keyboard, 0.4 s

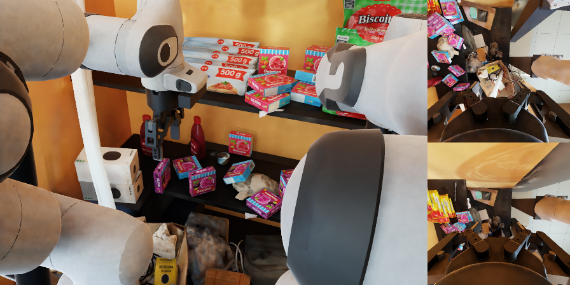R 308 493 590, 0 100 0, -35 0 -94, 85. L -105 494 735, -2 100 -2, -33 -2 -94, 85. Camera 1264, 0 55 84, 100 0 0

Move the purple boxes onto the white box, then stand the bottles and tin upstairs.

L> d18 f8 s1 k3 q1 l4
